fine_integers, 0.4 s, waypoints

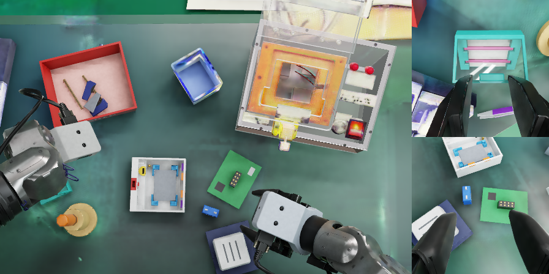R 174 -93 92, 29 68 -67, 92 -40 -1, 49. L 238 224 69, -10 20 -98, -91 -42 1, 33. Camera 169 -15 859, 15 -2 -99, -1 -100 1
17378,-9307,9168,-21086,-13786,-9328,4852,23807,22389,6941,-25375,16268,2893,3255

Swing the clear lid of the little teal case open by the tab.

17362,-9287,9162,-21232,-13804,-9204,4788,23614,22440,8228,-25407,16251,2921,3359
